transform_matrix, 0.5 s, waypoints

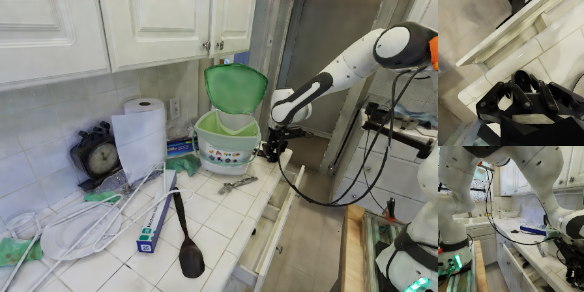R 482 -357 16, -11 7 -99, 59 81 -1, 44. Camera 313 559 586, 40 -77 -50, -86 -50 7
matrix: -0.804 0.586 -0.106 0.482 0.582 0.810 0.069 -0.357 0.126 -0.006 -0.992 0.016; gripper: 0.044

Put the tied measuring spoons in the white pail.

matrix: -0.813 0.574 -0.093 0.484 0.570 0.819 0.067 -0.357 0.115 0.001 -0.993 0.013; gripper: 0.002
